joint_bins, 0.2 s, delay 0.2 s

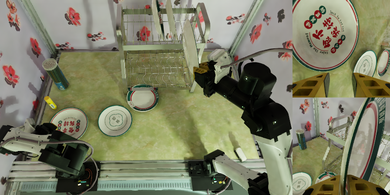R joints 24 54 92 -50 -13 -11, 217 -170 474, 78 59 -22, 62 -77 14, 6. L joints 73 64 46 -79 40 23, 141 400 137, 60 -27 -76, 59 -49 64, 29. Camera -171 0 951, 51 -1 -86, -1 -100 1

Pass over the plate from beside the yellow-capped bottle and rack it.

108 140 151 123 119 134 0 148 143 126 142 128 137 83
